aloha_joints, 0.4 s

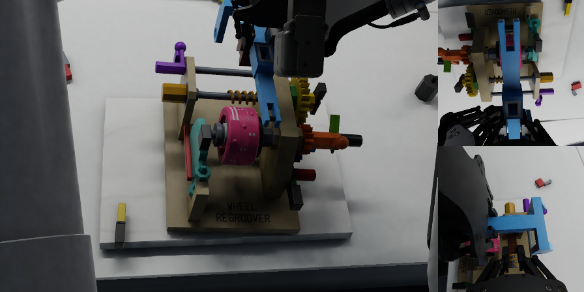R joints 87 37 -94 -67 56 19 61, 516 -40 221, 1 76 -65, 100 -5 -5, 13. L joints -113 7 111 -65 -16 -38 -79, 491 -4 248, 10 0 -99, 5 100 1, 18. Camera 2 203 750, 55 -23 -81, -12 -97 19
[-1.967, 0.114, 1.931, -1.142, -0.276, -0.658, -1.378, 0.25, 1.520, 0.645, -1.637, -1.176, 0.982, 0.325, 1.059, 0.17]

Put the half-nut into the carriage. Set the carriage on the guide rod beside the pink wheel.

[-1.967, 0.115, 1.932, -1.142, -0.275, -0.658, -1.377, 0.00, 1.520, 0.642, -1.637, -1.176, 0.982, 0.329, 1.058, 0.36]
